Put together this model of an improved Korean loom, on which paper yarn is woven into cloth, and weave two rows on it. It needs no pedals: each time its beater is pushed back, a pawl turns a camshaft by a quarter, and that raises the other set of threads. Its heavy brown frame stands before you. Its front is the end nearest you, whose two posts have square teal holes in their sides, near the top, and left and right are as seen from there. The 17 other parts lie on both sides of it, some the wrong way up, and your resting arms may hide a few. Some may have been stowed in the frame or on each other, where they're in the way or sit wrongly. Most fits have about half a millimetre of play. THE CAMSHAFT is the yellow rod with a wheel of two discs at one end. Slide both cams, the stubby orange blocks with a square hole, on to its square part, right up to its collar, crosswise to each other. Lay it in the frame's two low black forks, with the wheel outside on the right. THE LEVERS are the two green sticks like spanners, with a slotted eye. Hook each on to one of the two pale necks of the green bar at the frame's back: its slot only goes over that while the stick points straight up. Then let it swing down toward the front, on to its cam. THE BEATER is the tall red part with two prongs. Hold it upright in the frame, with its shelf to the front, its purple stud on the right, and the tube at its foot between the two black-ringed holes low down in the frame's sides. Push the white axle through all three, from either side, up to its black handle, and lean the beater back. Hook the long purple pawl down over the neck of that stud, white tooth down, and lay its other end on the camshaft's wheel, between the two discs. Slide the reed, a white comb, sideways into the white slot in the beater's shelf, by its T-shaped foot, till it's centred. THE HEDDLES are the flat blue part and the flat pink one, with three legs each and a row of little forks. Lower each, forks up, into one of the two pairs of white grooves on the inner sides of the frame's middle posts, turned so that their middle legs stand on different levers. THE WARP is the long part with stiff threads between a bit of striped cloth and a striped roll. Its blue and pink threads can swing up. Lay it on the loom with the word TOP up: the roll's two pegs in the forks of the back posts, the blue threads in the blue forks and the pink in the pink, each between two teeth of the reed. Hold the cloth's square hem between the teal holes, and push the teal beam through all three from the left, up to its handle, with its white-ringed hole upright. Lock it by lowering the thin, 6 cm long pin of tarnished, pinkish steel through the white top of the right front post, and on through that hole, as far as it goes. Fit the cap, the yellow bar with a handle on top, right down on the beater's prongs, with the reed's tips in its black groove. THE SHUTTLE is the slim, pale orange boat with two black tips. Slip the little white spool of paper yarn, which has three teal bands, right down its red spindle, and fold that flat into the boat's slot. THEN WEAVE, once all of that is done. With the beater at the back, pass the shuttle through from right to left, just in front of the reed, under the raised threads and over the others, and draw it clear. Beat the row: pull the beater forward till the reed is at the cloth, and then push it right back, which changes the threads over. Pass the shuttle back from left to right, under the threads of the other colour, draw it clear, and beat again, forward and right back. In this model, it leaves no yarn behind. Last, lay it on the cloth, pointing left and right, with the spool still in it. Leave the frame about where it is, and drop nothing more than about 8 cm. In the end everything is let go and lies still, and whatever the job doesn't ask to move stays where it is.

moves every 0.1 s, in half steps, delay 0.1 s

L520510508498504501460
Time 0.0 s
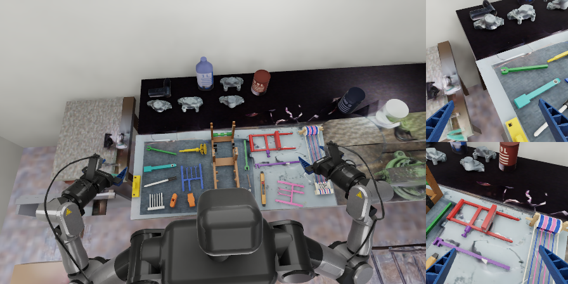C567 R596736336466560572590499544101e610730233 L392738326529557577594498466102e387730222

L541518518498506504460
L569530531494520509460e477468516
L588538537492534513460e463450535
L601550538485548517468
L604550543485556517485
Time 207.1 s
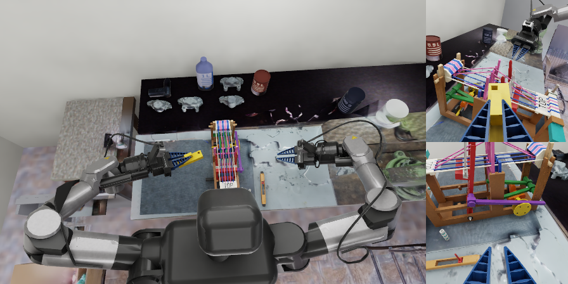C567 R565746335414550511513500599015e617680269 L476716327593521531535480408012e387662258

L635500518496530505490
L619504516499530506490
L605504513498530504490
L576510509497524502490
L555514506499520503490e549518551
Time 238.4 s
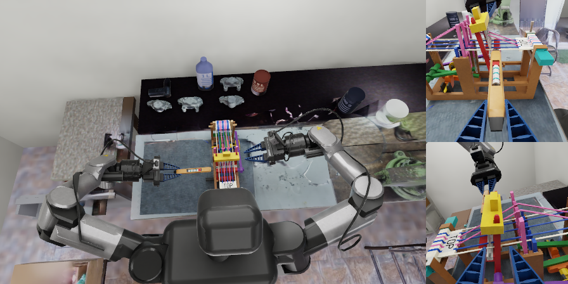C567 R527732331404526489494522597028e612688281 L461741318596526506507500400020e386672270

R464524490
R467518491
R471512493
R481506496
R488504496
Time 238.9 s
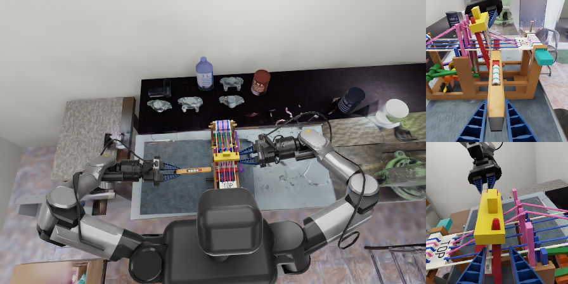C567 R519736330404525489494522597028e611690283 L461741317596526506507500400020e386672270

R495504496
R498502497
hold
hold
R499502498500500500472
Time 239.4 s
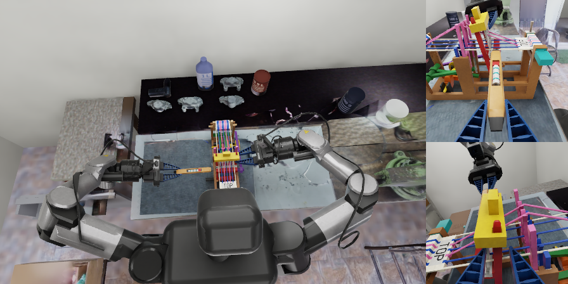C567 R518737329404525488494522597028e611691284 L461741317596526506507500400020e386672270

R499502498500500500472
R500502500500500500486
R500502500500500500491
R500500500500500500490
R500500500500500500490
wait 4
R501500494504500499490
R501498490507500500490
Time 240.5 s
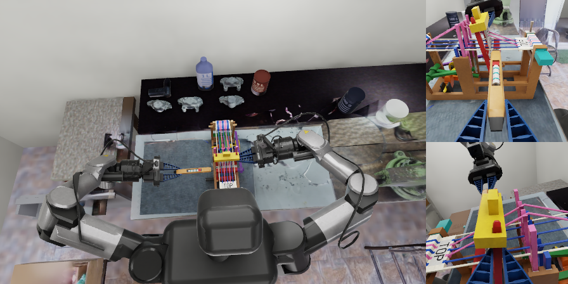C567 R518737329404525488494521597010e611690283 L461741317596526506507500400020e386672270

R503498479513500501490
R503496469520500501490
R505496461526502502490
R506498455528502503490
R505502453529502500490
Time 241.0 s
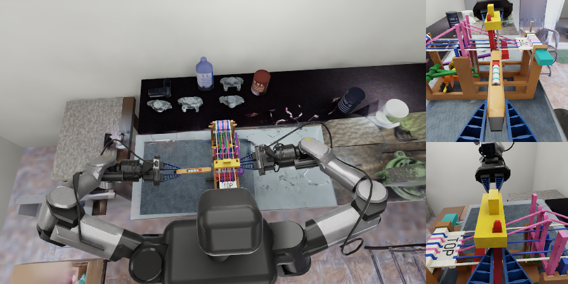C567 R518736323404525492493506600010e614688277 L461741317596526506507500400020e386672270

R505504453529500500490
R505506458524500500490
R505506465520502501490
R503506476514502500490
R503504483509502499490
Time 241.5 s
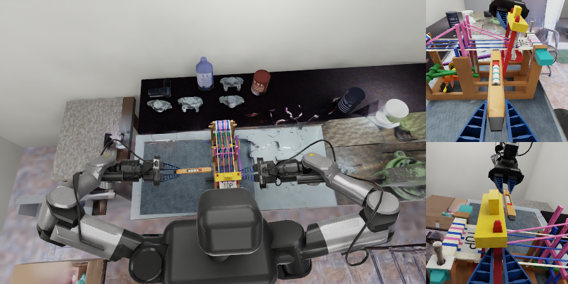C567 R518736312403525498493481598010e618682267 L461741317596526506507500400020e386672270

R503502493
hold
R501500502497500499490
R501500504
R502500511493500500490
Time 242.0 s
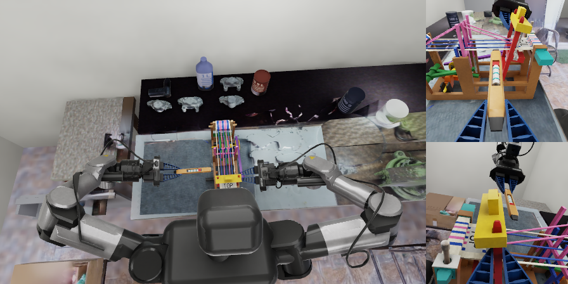C567 R519737310403525500494478597010e618681265 L461741317596526506507500400020e386672270

R501498516490500499490
R500498522487500499490
R500496524484500498490
R498498530484500498490
R500498532482500498490
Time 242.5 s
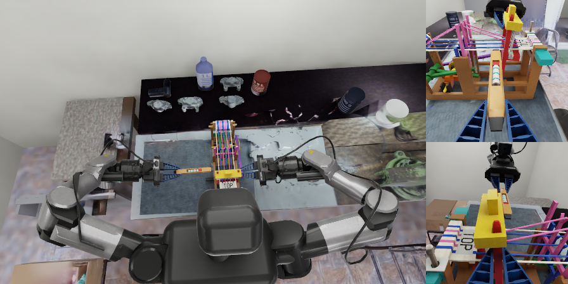C567 R519736315403526497494490599010e617683269 L461741317596526506507500400020e386672270

R499498534480500499490
R499500534480500499490
R498502533482500498490
R498502533482500498490
R498504530482500498490e489528527
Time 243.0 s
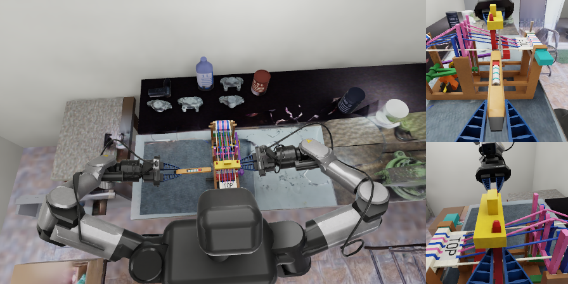C567 R518736323404526492494509599010e615688277 L461741317596526506507500400020e386672270

R497504528484500498490e488528525
R498504523487500499490
R501504519490500499490
R501504512493500500490
R501504509494500499490
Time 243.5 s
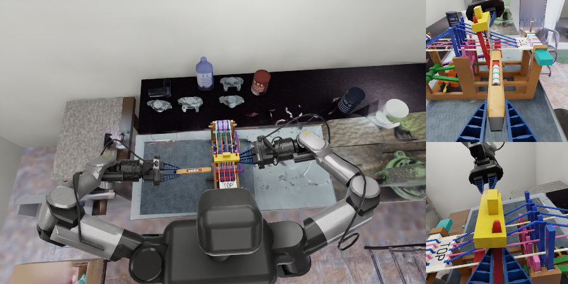C567 R518736329404525489494520598010e612692282 L461741317596526506507500400020e386672270

R501502504
hold
hold
hold
R500502500500500500524 L509502503
R500502500500500500524 L518502505502502499490
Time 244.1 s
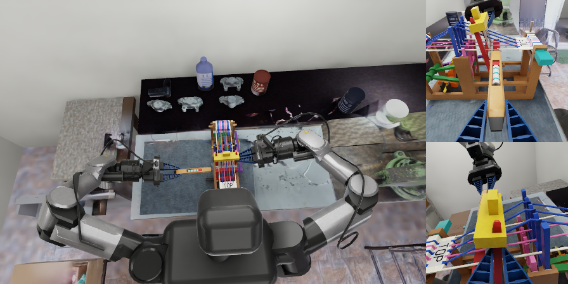C567 R518737330404525488494523597010e612693283 L461741317596526506507500400020e386672270

R500500500500500500519 L525502505
L528502505
R511494502 L531500503
R519492504 L533498502
R533490507 L536498503
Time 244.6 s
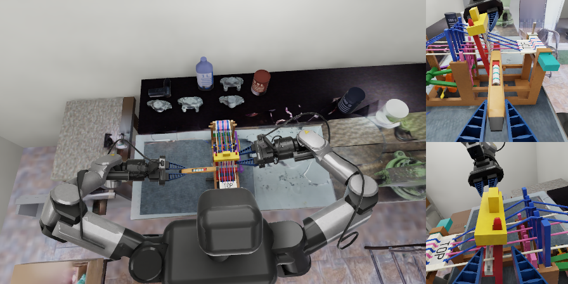C567 R519737330404525488494523597033e612692283 L468741318596526506506500400020e387673273

R543486507 L537498504
R533492492513500477500 L543498503
R518500473526498453500 L548498504
R508492468531494446500 L550498503
R505492472529492447500 L550500503
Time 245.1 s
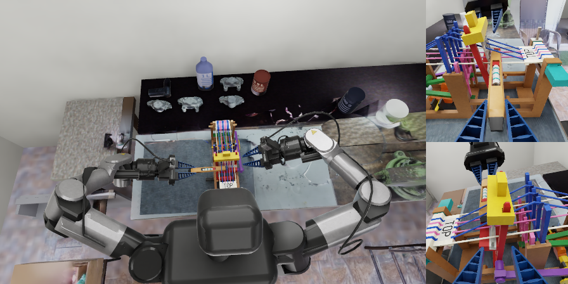C567 R526737327412547491497514599033e614684277 L478741319596526506506500400020e389672277

R503490476525490459500 L552500501
R500490478519492471500 L552498501
R499494488510496486500 L550498503
R498492497 L550500503
L544500501
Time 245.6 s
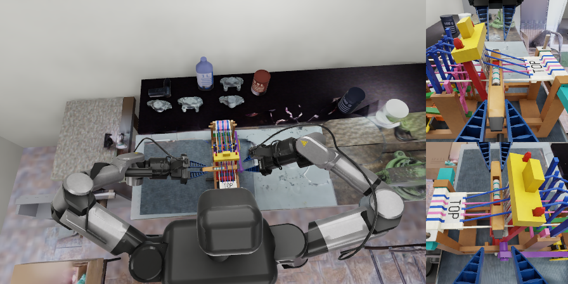C567 R527737322430571495494500600033e615676272 L490741320596526506506500400020e393673282

L539500500
L524500500
L509500499
Le495506496
hold
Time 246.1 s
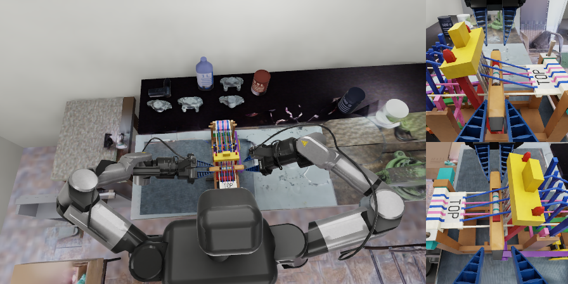C567 R527736322430571496494500600033e615676272 L496741320596526505506500400020e395674285

hold
hold
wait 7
R489510498
R479520497
R477526494
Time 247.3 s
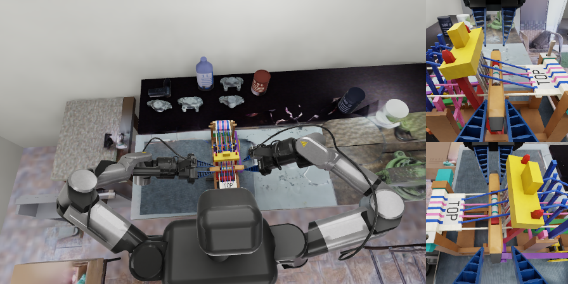C567 R526737322429571496494499600033e615676272 L496741320596526505506500400020e395674285

R479524495
R487518495
R492512496
R496508498
R499506498
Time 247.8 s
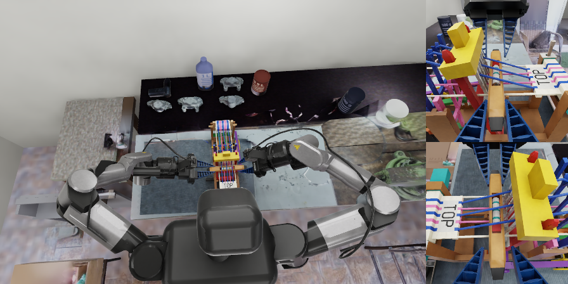C567 R522740321429571496494499600033e614678275 L496741320596526505506500400020e395674285

R500504500
hold
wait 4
R502502499499500498466
R502500499499500498466
R500500500500500500480
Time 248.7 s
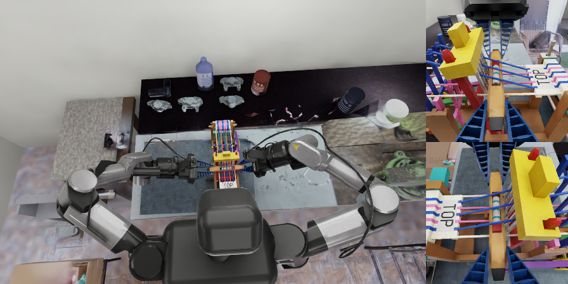C567 R522741321430571496494500600020e614678275 L496741320596526505506500400020e395674285

R500500500500500500481
R500500500500500500481
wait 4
L500500500501500502514
L500500500501500502508
L500498500502500499506
hold
hold
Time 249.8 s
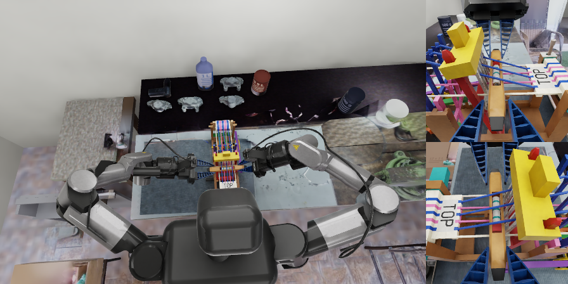C567 R522741321430571496494500600020e614678275 L496741320596526506506501400028e395674285

hold
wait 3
L487496499
L474494498
L458492499
L447488500
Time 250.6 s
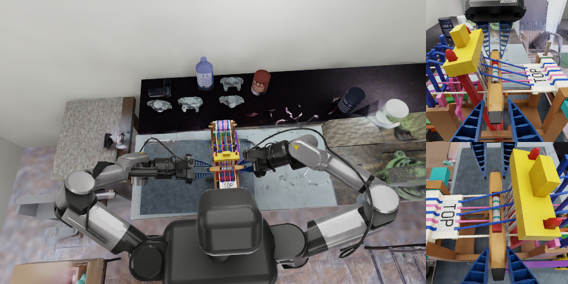C567 R522741321430571496494500600020e614678275 L493740319597525505505500400028e393674283

L462492501
L487500502
L498502501
hold
R527500501 L503496512493498493500
R554500502 L506490523486498483500
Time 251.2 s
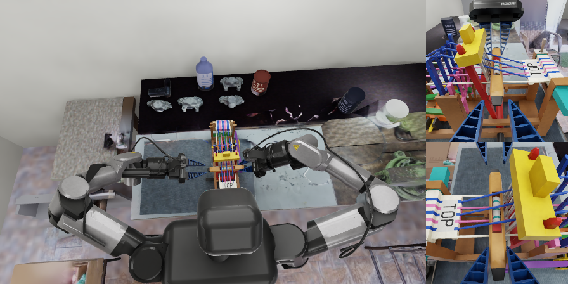C567 R523741321430571495493500600020e614678274 L487738320597524506506500400028e391673280

R592500508 L507488529478498474500
R614500508 L507490529473496467500
R618502510 L508492526478498474500
R609502508 L506496523482500481500
R584502506 L504496514493500490500
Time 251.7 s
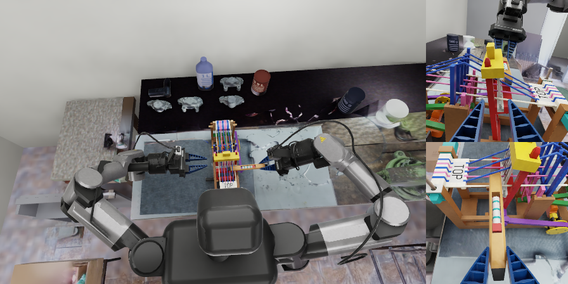C567 R544741322430571495492499600020e617676266 L488735326600504506506481402028e395681287

R561502505 L502502503
R530502502
R511500502
hold
hold
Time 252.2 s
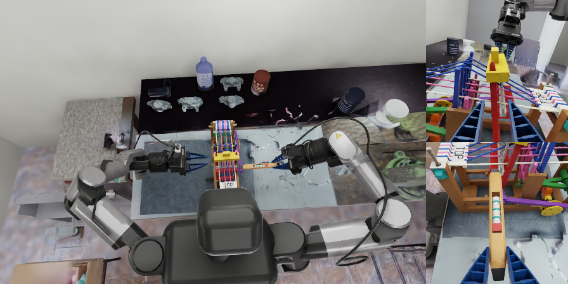C567 R557741323430571496494500600020e617675263 L489734328600500505505478403028e396683289

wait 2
L514508503
L527514504
L534516501
L536512503497500499500
L533506502
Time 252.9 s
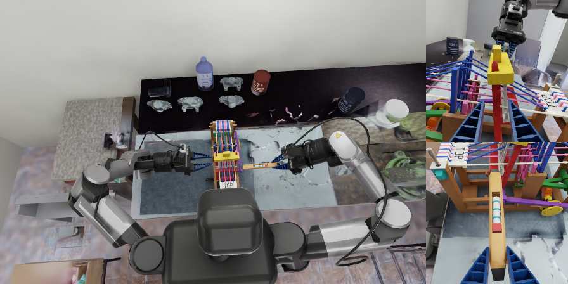C567 R557741323430571496494500600020e617675263 L493736328600500506506479402028e398684291

L529504500
L519502499
L511502498
hold
hold
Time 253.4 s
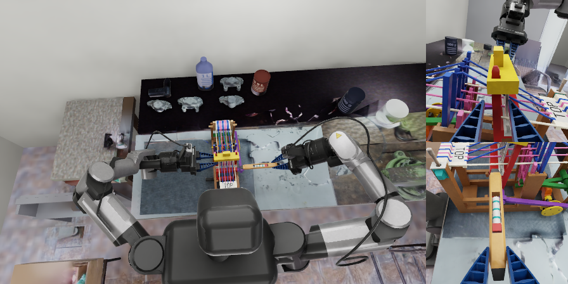C567 R557741323430571496494500600020e617675263 L499737329600500506505477403028e400686294

hold
hold
L500500500500500500472
L500500500500500500472
L500500500500500500486
L500500500500500500491
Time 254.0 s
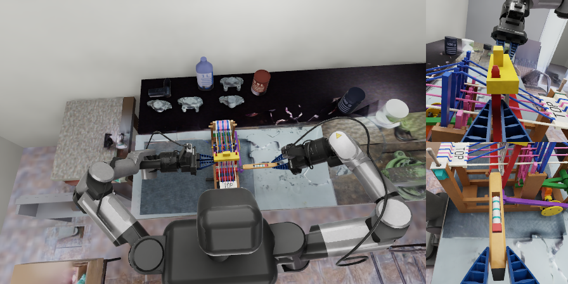C567 R557741323430571496494500600020e617675263 L500737329600500505505477403010e400686294

L500500500500500500491
L500500500500500500491
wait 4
L501498494503500501491
L501498490508500502491
L500496478516500502491
L502496470520500501491
L500496461526500502490
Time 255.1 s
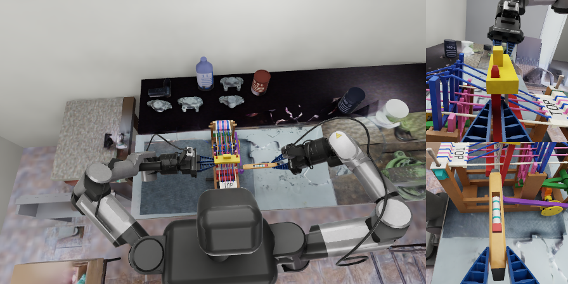C567 R557741323430571496494500600020e617675263 L500736326600500505505484402010e399685293

L500496454528500503490
L500500454528500503490
L500502454530500502491
L501504458526500502490
L500504464522500500491
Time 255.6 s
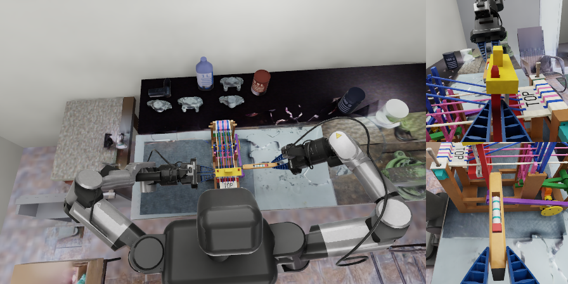C567 R557741323430571496494500600020e617675263 L501736314600500505505512401010e393685287

L499504474514500500490
L499502484510500501490
L500500493
hold
L498500501497500499491
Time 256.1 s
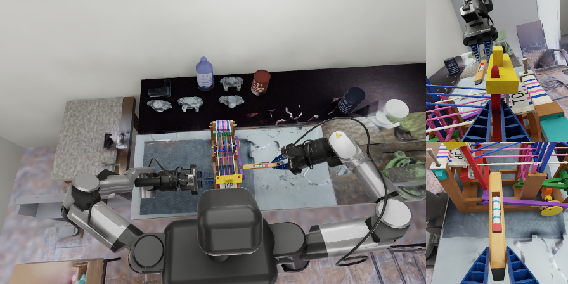C567 R557741323430571496494500600020e617675263 L501737309600500505505523403010e391686285

L498498504
L499498510493500500491
L500496514490500499491
L499496520487500499491
L498496523484500498491
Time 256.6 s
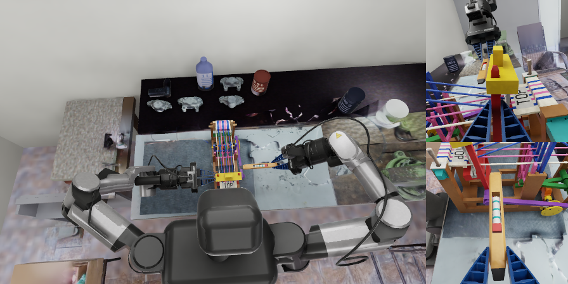C567 R557741323430571496494500600020e617675263 L501737311600500506505518402010e392686285

L499496527483500500491
L498496530480500499491
L498498533480500499491
L499500534480500499491
L499502534480500499491
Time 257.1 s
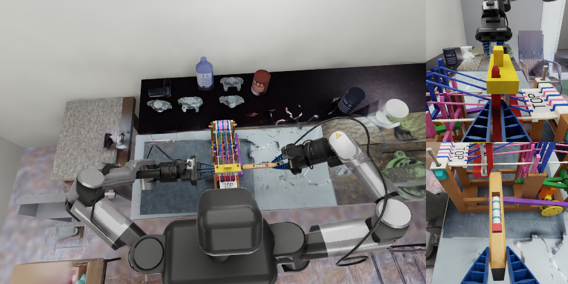C567 R557741323430571496494500600020e617675263 L500736319600500506506499400010e395685289

L498502533480500499491
L498502530480500499491
L497504528483500500491
L497504521487500499491
L498504518490500499491
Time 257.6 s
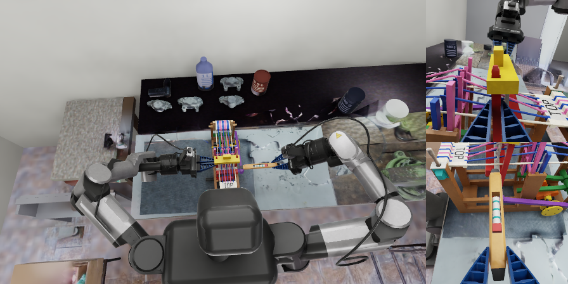C567 R557741323430571496494500600020e617675263 L500736326600500506506482402010e399685293

L499502513493500500491
L498502508496500501491
L499502506
hold
hold
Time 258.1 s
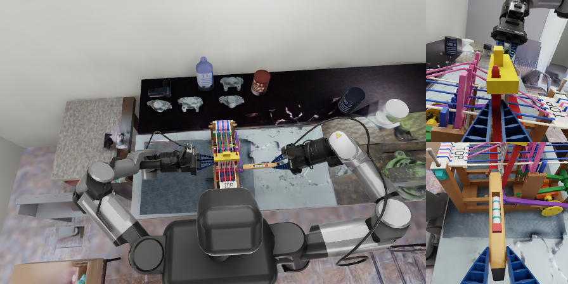C567 R557741323430571496494500600020e617675263 L500737328600500505505477403010e400686294

hold
R495480496 L499500503500500500514
R491460494 L499500503500500500508
R469446482 L500500500500500500505
R448442470
R425454456 L490498499
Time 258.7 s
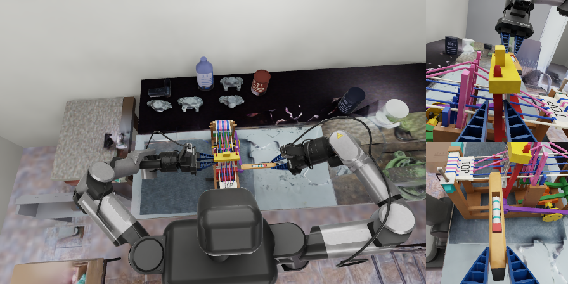C567 R553733320430571495494501600020e617673261 L500737329600500506506477403018e400686294

R412468451 L480498499
R410494445 L463500498
R411512447 L453500498
R428530454 L426512501504496514500
R444540463 L405522501508492526500
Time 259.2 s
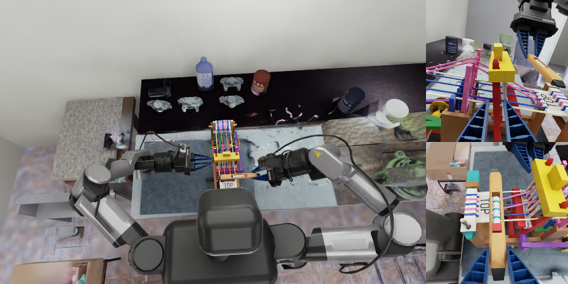C567 R531730309430571496495500600020e617671257 L491737328600502505506478403018e397683290

R467544476 L381524503513488544500
R483540485 L370528501516486559500
R494524494 L380520504518488555500
R497508495 L397514504516492545500
L423510504510496529500
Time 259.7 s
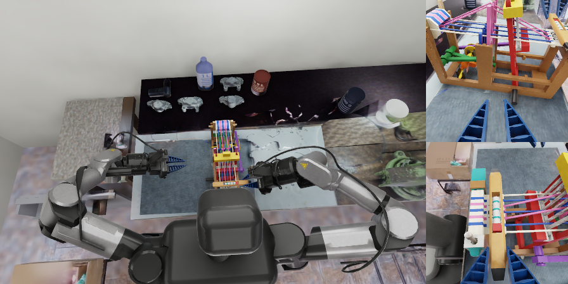C567 R525738304430571496494500600020e617672260 L462745328589542516521494402018e387670272

L442506503506498516500
L469504501502500506500e489508483
L491500501e492510491
L500498500
hold
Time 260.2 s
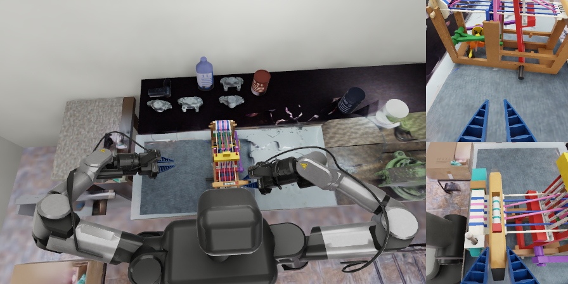C567 R525738304430571496494500600020e617672260 L452746328584550519522499402018e385669265

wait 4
R500508500
R500514500
R500514500498500501490
R500512500
R501508502
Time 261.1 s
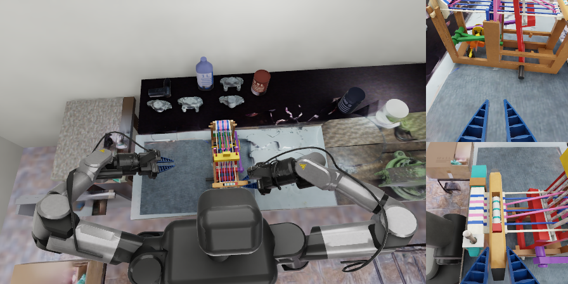C567 R525740304429571495493500600020e617673260 L452746328584550519522500402018e385669265

R503502501
R501500502
hold
R501500502497502499514
R501500502497502499508
R500500500500500500506
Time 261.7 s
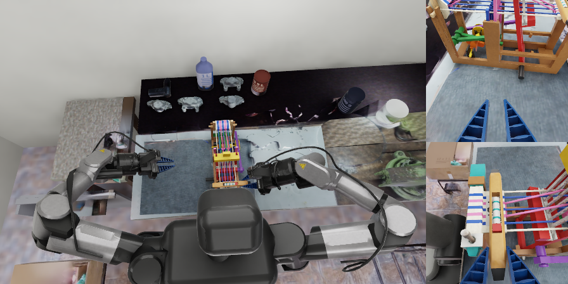C567 R525741305429571495494501600025e617673261 L452746328584550519522500402018e385669265

hold
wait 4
R507492500
R514486500
R527474504
R532468505
